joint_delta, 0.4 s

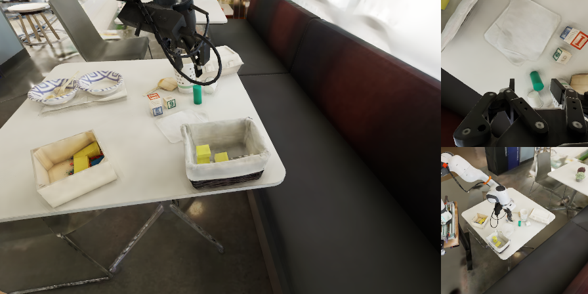R joints -22 29 -3 -109 10 149 -17, 621 -285 159, 21 -3 -98, 27 96 3, 59. Camera 114 -511 408, 70 18 -69, 28 -96 2

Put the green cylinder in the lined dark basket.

R486644551647491537379499
